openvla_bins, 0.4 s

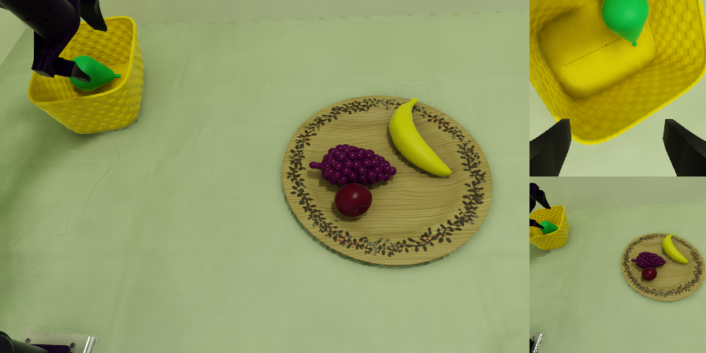R -267 -192 589, 10 18 98, 24 -96 15, 79. Camera 511, -11 -54 -83

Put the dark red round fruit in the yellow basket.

168 145 112 126 137 167 208
